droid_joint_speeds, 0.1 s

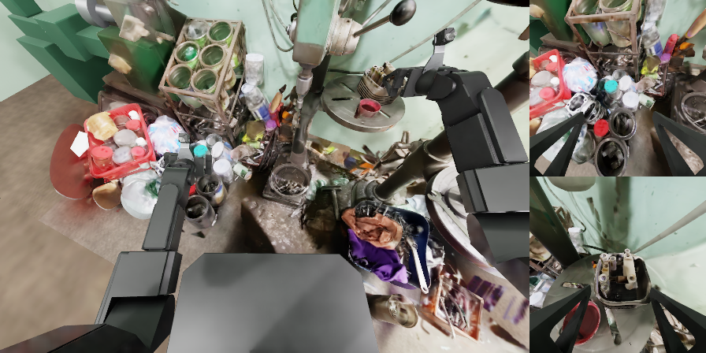R joints -34 34 12 -75 -38 7 41, 736 -369 624, 89 13 -43, 15 -99 0, 85. L joints 5 -9 1 86 0 1 -35, 599 282 413, 82 11 -56, 4 -99 -15, 99. Torso joints 240. Base. Camera 220 25 935, 50 0 -87, 1 -100 0

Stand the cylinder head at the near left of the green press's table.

[-0.09, -0.04, 0.04, 0.14, 0.03, 0.04, -0.05, 0.14, 0.00, 0.00, 0.00, 0.00, 0.00, 0.00, 0.00, 0.01, 0.000, 0.000, 0.000, 0.00]
